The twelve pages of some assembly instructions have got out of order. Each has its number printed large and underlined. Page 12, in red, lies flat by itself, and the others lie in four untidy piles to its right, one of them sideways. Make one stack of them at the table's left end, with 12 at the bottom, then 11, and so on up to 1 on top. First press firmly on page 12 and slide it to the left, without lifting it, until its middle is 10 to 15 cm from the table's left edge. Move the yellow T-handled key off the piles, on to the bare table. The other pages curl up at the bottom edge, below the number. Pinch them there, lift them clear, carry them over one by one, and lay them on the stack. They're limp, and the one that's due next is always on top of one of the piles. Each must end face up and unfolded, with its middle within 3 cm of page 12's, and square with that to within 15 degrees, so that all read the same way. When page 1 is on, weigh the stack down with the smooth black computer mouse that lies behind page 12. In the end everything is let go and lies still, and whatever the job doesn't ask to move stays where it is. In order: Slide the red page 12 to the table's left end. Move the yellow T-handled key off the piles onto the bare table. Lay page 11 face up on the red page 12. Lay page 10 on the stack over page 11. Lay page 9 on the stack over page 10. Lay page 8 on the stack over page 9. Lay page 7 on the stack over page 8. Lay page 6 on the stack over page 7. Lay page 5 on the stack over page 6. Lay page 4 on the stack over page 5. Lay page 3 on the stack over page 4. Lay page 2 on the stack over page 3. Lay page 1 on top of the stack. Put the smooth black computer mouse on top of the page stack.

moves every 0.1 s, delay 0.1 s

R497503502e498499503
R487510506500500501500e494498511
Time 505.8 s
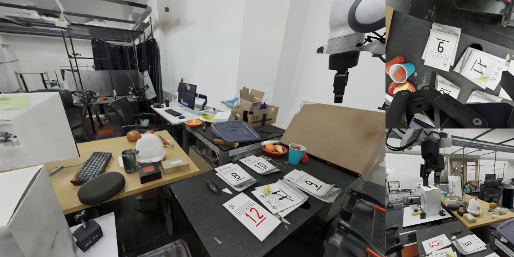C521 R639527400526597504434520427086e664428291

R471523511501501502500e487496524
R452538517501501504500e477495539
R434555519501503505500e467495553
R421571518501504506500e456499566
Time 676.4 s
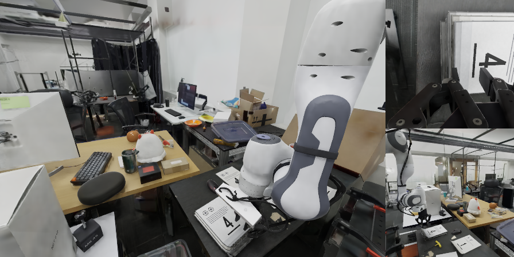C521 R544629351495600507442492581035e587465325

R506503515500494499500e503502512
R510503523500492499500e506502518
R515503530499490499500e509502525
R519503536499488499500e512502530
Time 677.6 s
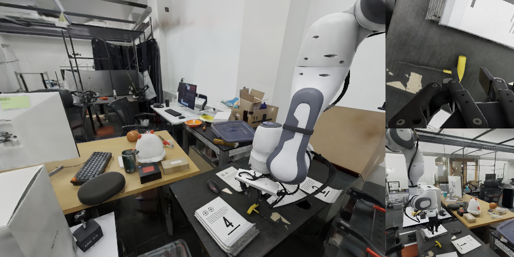C521 R565630381498600505418496557035e599466346

R543504542496477501500e540503539
R545504541497477502500e542503538
R547503540497477502500e544504535
R549503537497477502500e546504533
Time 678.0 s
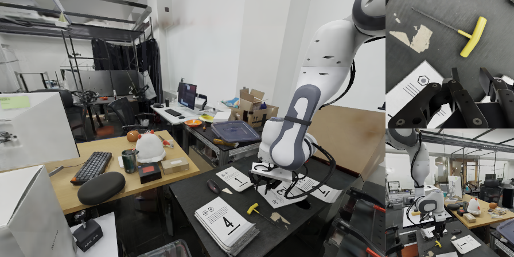C521 R580631394498600502408498538035e610466356

R549503535498477503500e548503530
R550502533498477503500e549503527
R551502530498477503500e549503524
R551502528498477503500e549503521
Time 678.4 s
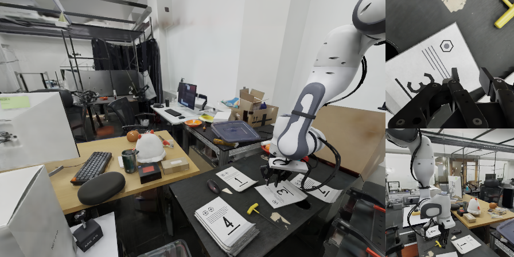C521 R598631405497600500402497518035e623466364

R550502525499478504500e548503518
R548502523499479504500e547503515
R546501520500480504500e545503512
R543501517500481504500e543503510
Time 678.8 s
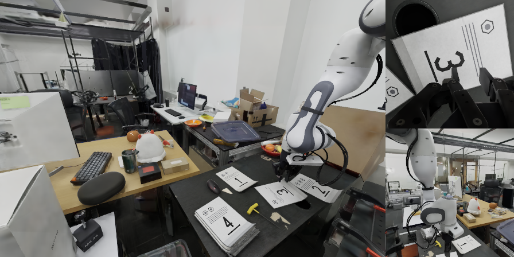C521 R615631413496600498400496498035e636466369

R539501515500483504500e541503507
R536501513500484504500e538503506
R531501511501486503500e534503504
R527500509501487503500e530503503
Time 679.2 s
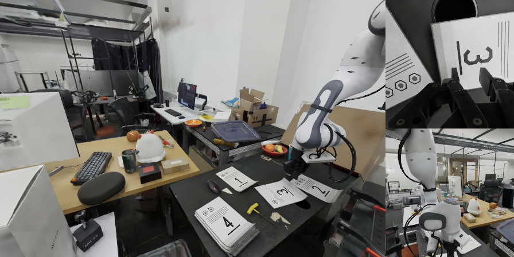C521 R629631416494600497402494483035e646467371

R521500507501489503500e525502502
R515500506501491503500e521502501
R508500506500493502500e515502501
R502500505500495502500e511502501
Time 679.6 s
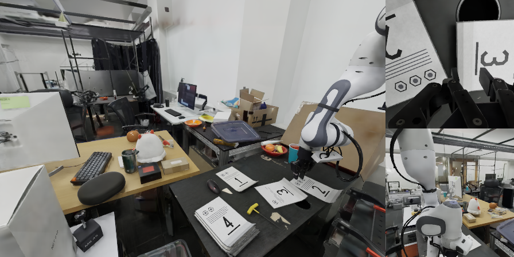C521 R637631418493600497404493474035e652467371

R498500504500496502500
R497501504501497502500
R498501504501498502500
R499501504
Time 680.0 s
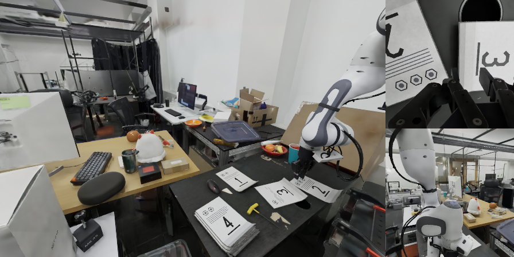C521 R637631418493600497404492473035e654467371

R500501504
R500501503
hold
hold
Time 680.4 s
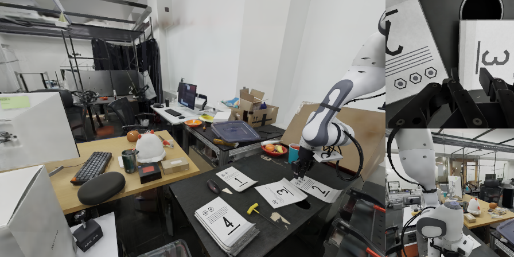C521 R638632419491600497405491471035e655467371

hold
hold
hold
hold
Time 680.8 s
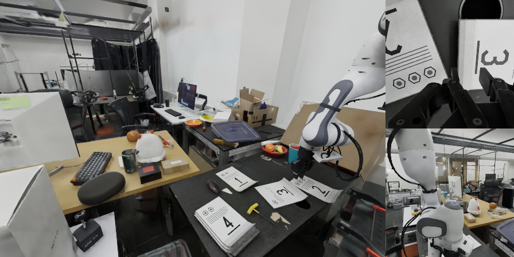C521 R637632419491600497405491471035e656468372

hold
R499511502
R497523503
R496531503
R496535502
R498529503
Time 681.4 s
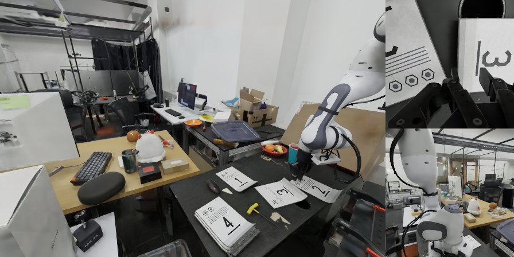C521 R636636419490599497405490471035e655471374

R501523503
R503518504
R503514503
R503513503
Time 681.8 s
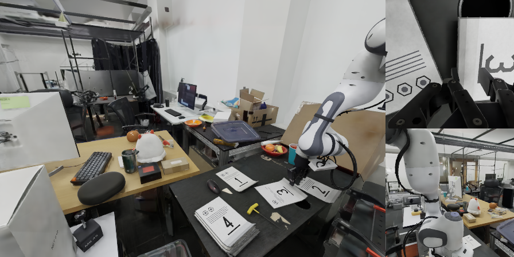C521 R635643419489599497405489471035e655478377

R503509502
R504509501
R504509500
R504508500
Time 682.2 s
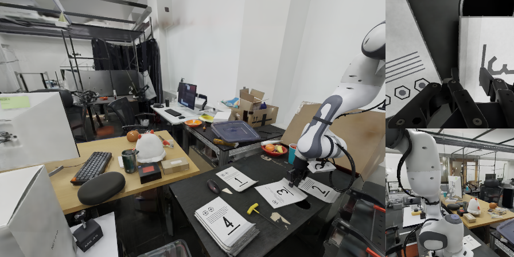C521 R634646419489599497405489471035e655480378

R504508500
R504507500
R504507501
R504506501
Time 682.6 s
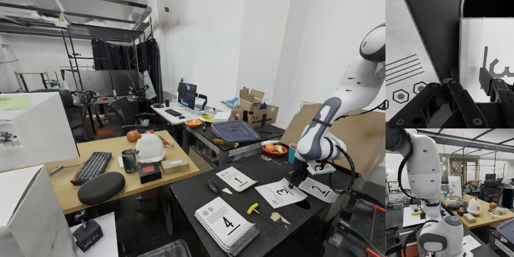C521 R634648419489599497405489471035e655482378

R504505501
R505504501
R505503500
R505502500
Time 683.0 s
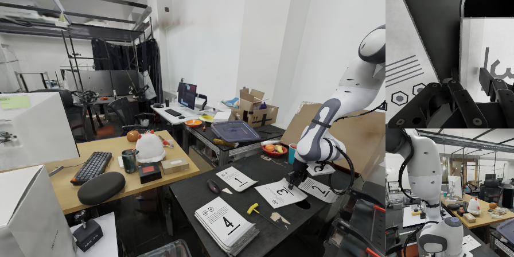C521 R634649419489599497405489471035e654483379

R504501500500500498465
R504501501500500498465
R503501501500500498468
R502501500500500498478
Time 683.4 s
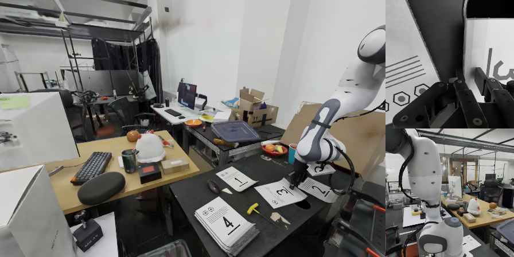C521 R635649419490600497405490471017e654483379

R501500500500501499488
hold
hold
hold
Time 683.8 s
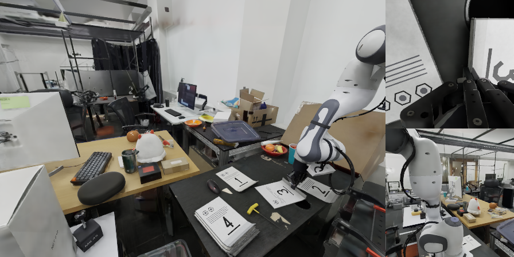C521 R635649419492600498405491471003e652483379

hold
hold
hold
hold
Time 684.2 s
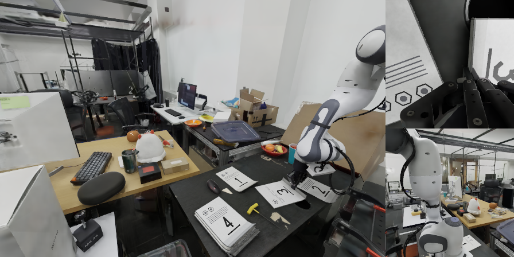C521 R635649419492600498405491471003e652483379

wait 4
R500498499
R499496499
R497476499
R496457498
R492436496
R489422491
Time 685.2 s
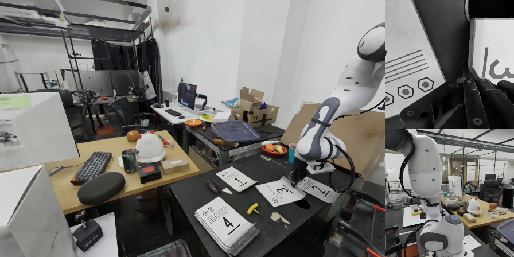C521 R635645421492600499404492472003e652479377

R486415485497500500498
R485413481497500500498
R484414479497500500498
R484415478497500500498
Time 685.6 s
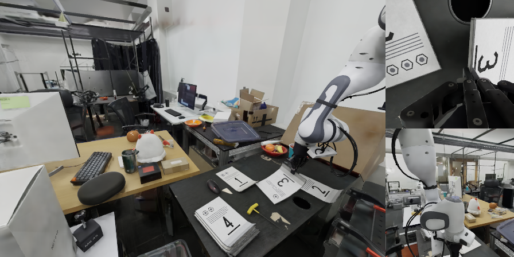C521 R631624422492600500404492472003e651463368

R485421477497503500498
R486427478497506500498
R482438477497512499498
R477448476498518499498
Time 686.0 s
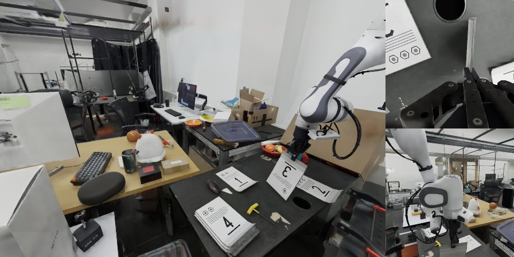C521 R625603420491600500403491476003e650447355

R469461475498520499498
R461470473498521499498
R465479475498517499498
R464485476498516499498
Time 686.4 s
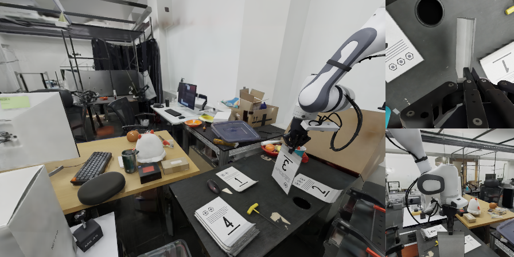C521 R616592416492600501400492495003e646440345

R463489477498516499498
R461491478498517499498
R459493478499517499498
R459493478499518499498
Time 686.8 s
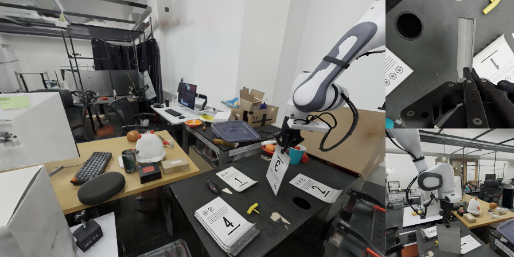C521 R603590410492600501401492513003e641439342

R460494480500518499498
R459494482500518499498
R459494484501518499498
R459494486501518499498
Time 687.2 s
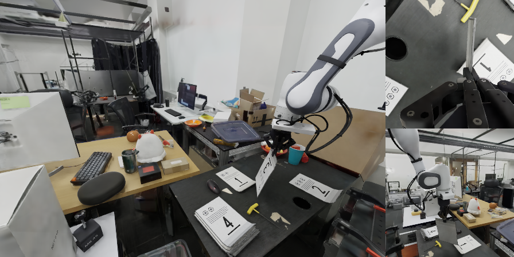C521 R589590404492600501406492532003e636439340

R458495487501518499498
R457496487501518499498
R457498488501517499498
R456500488500517499498
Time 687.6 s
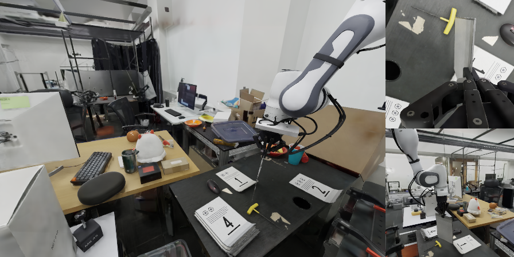C521 R576588399493600504414492550003e630439337

R456502488500518499498
R456502489500518499498
R456503489500518498498
R456503488500518498498
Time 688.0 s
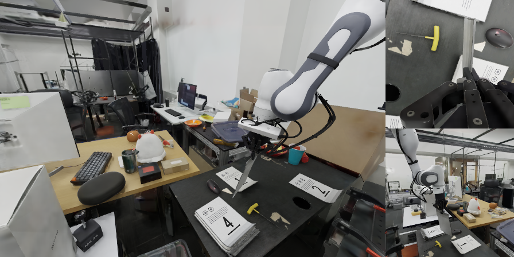C521 R562588394492600506425490565003e624440335

R457503488499517498498
R457504488499514498498
R457505489499511498498
R457506489500508497498
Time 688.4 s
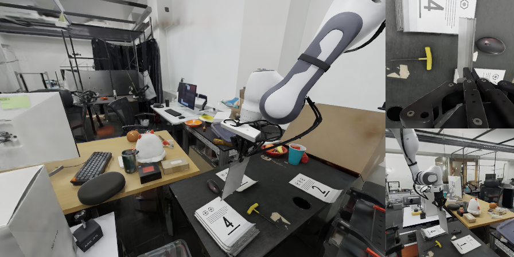C521 R548588390492599507437490577003e617442334

R456508489500505497498
R456509489500502497498
R456510489500501497498
R461515485500500497498
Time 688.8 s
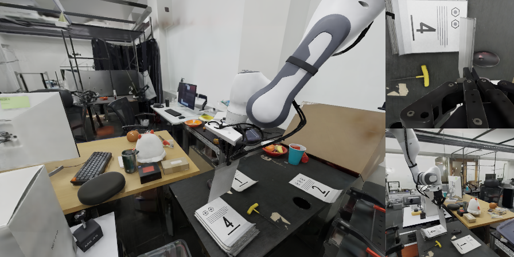C521 R534589385492599507442489581003e611446333

R466520480500500497498
R479518484500500497498
R496522482500499497498
R510525481500499497498
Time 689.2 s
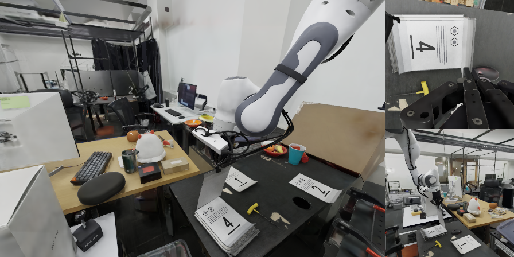C521 R524593378493600507442490581003e604450332

R519529477
R523532473
R525534470
R525536470
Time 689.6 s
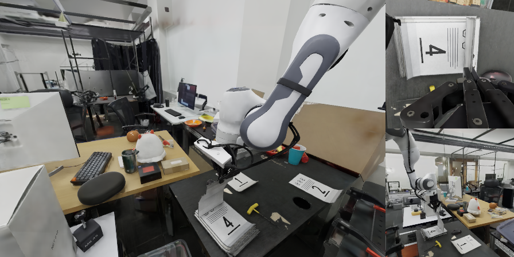C521 R528601372494600506442491581003e601452331

R524535472
R523535473
R522536474
R522536474
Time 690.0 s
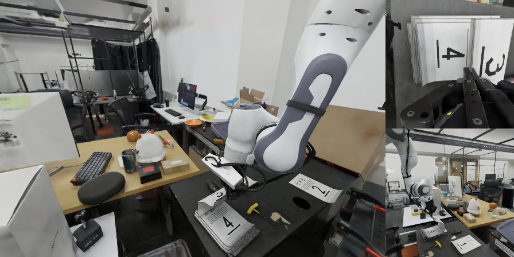C521 R534612363494600506442492581003e597456330

R520539476
R518541478
R515541482
R513540485
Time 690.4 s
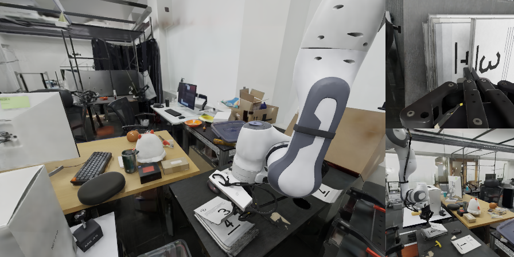C521 R540623356494600506442492581003e592461329

R510536488
R507532491
R503527494
R501523497
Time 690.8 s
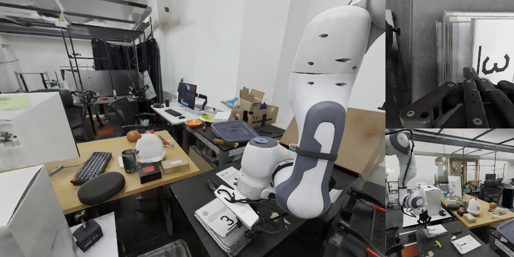C521 R543633352495600506442492581003e587469329

R499518498
R499515499
R499511499
R499509500
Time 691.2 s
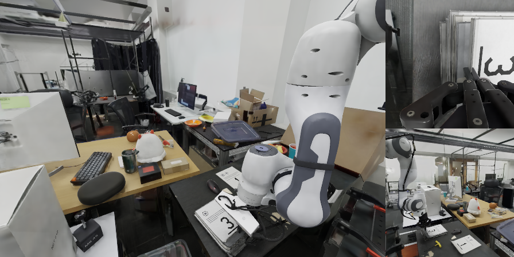C521 R544638351495600506442492581003e584473329

R499506500501500499533
R499504500501500499533
R499503499501500500530
R499503499500500500521
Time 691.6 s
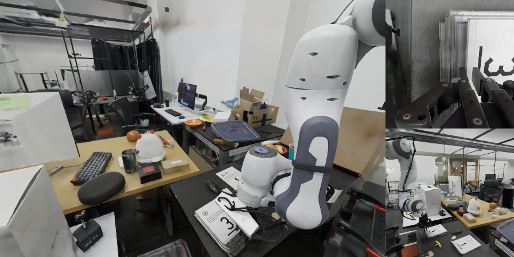C521 R544639352495600507442491581019e583474329

R500503499500500499511
R500503499
R500502499
hold
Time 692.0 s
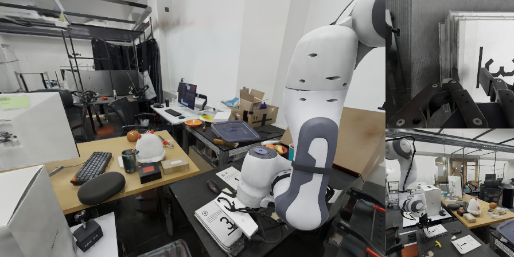C521 R543640352495600507442491581035e583475329

hold
hold
hold
hold
hold
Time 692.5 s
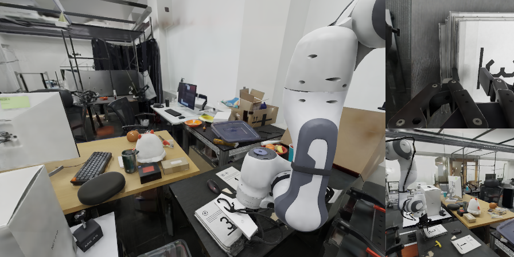C521 R543640351495600507442491581035e583475328

R500477500
R500455500
R501456499
R504463497
